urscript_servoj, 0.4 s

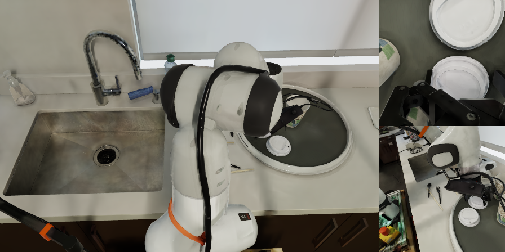R joints 10 11 -39 -135 3 155 -60, 478 -282 37, 10 -17 -98, -49 85 -20, 88. Camera -241 36 913, 65 -2 -76, -4 -100 0
servoj([0.1814, 0.1987, -0.6802, -2.3623, 0.0595, 2.7011, -1.0553])
rq_move(0)

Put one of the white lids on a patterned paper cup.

servoj([0.1732, 0.2136, -0.6720, -2.3565, 0.0735, 2.7032, -1.0678])
